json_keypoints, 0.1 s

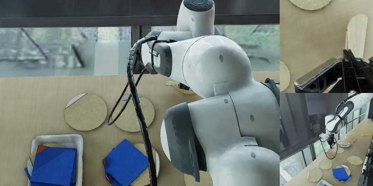R 714 50 107, 0 0 -100, 96 -26 0, 3. Camera -10 190 1211, 53 0 -85, -1 -100 0
{"arm": {"points": [713.5, 49.6, 227.3, 702.5, 52.9, 107.3, 724.7, 46.8, 107.3]}}

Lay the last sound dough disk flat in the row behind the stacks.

{"arm": {"points": [705.7, 53.1, 221.6, 694.7, 56.8, 101.6, 716.9, 50.7, 101.6]}}
